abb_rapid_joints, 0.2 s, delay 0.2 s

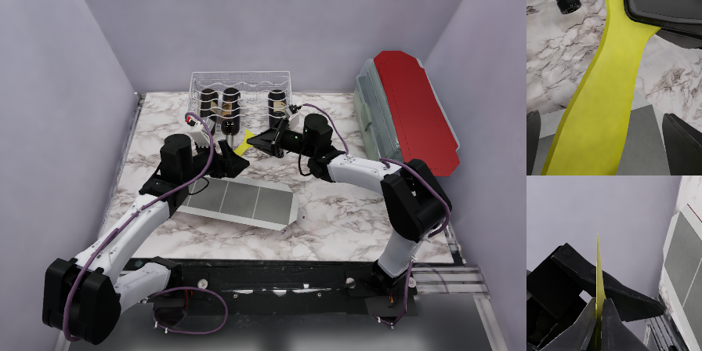R joints 33 104 62 38 -32 78, 361 68 225, 43 90 -7, 12 -13 -98, 4. L joints -19 64 41 2 25 -29, 303 115 203, 66 -67 -33, -42 -70 58, 72. Camera -110 43 852, 49 -1 -87, -1 -100 0
T_ROB_R: MoveAbsJ [32.6,104.1,62.0,38.1,-31.7,77.6], vmax, fine, tool0;
T_ROB_R: g_MoveTo 3.6;
T_ROB_L: MoveAbsJ [-19.2,64.4,41.2,2.5,25.1,-29.1], vmax, fine, tool0;
T_ROB_L: g_MoveTo 72.1;

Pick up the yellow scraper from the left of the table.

T_ROB_R: MoveAbsJ [32.6,104.1,62.0,38.0,-31.7,77.6], vmax, fine, tool0;
T_ROB_R: g_MoveTo 0.0;
T_ROB_L: MoveAbsJ [-19.9,64.1,25.7,37.5,17.7,-51.3], vmax, fine, tool0;
T_ROB_L: g_MoveTo 75.9;
